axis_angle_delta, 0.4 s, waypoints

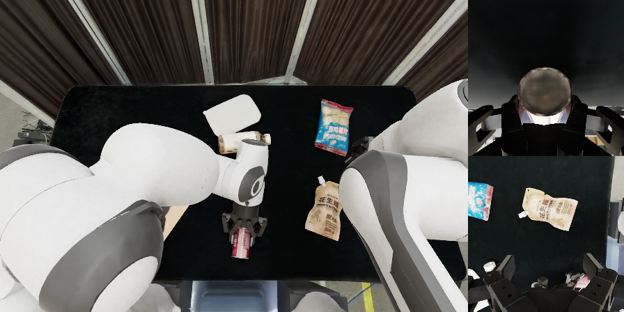R 332 -257 309, 1 1 -100, -100 2 -1, 85. L 211 -18 29, -71 6 -70, -8 -100 -1, 49. Camera 173 0 857, 36 2 -93, 4 -100 -1

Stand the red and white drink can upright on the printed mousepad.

right position: 0.4 1.5 -0.9; rotation: -0.09 0.06 0.99 5.2
left position: 0.0 0.2 1.7; rotation: -0.98 -0.17 -0.06 0.2; gripper: 0.9
